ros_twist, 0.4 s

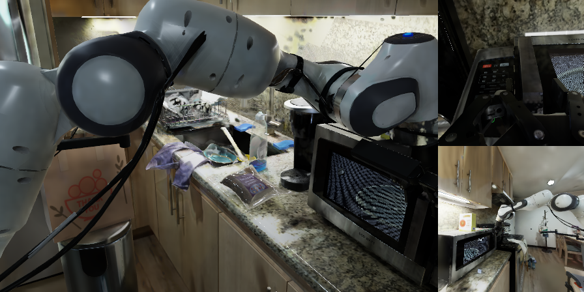R 790 11 226, 36 2 -93, -8 100 -1, 53. Camera 213 -420 573, 31 88 -35, 94 -33 0

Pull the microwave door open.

twist: {linear: {x: 0.001, y: 0.000, z: 0.001}, angular: {x: 0.00, y: 0.00, z: 0.00}}
gripper: {position: 0.053}
